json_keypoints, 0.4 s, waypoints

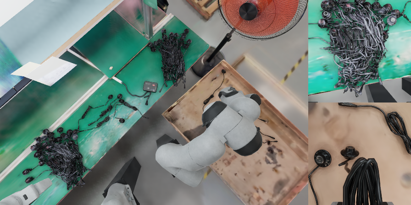R 10 -782 168, -1 -3 -100, 90 -44 0, 23. L 307 397 453, 4 -3 -100, 0 -100 3, 78. Camera 226 -239 1246, 13 -10 -99, -59 -81 0
{"right": {"points": [11.5, -778.3, 287.5, -8.9, -772.5, 167.4, 29.3, -791.2, 167.6]}, "left": {"points": [302.8, 400.6, 572.8, 307.5, 348.1, 454.3, 307.1, 446.1, 451.5]}}

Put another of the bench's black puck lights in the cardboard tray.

{"right": {"points": [-17.6, -835.3, 217.5, -31.3, -828.2, 97.4, -2.8, -844.2, 97.6]}, "left": {"points": [303.0, 400.8, 572.8, 306.9, 348.5, 454.3, 306.7, 446.4, 451.5]}}
